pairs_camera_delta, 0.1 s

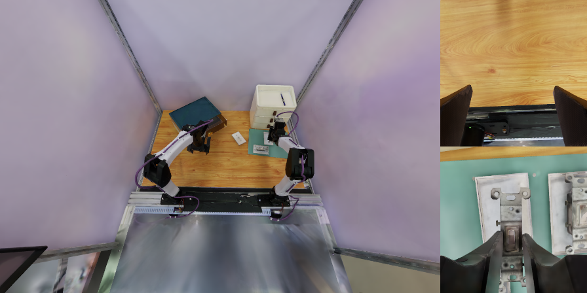R 385 -75 1052, 16 -28 95, 98 15 -13, 22. L -133 35 917, 2 28 96, 99 9 -5, 85. Camera 954, 0 -50 -86

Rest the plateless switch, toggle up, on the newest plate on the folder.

R: position x=-3 y=-11 z=+15 rotation rx=+3.5 ry=-2.4 rz=-2.0 grip=-14 | L: position x=+0 y=+0 z=+0
